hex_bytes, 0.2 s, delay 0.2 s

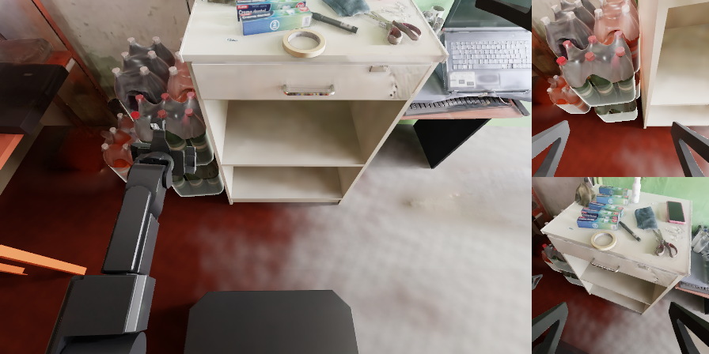R 275 112 298, -31 52 80, 93 0 36, 99. L -253 513 387, -10 54 84, 99 15 2, 99. Base. Camera 341, 1 86 51, 100 -1 0

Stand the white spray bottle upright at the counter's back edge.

80080080080080080002980080080080080080002A8718457FA
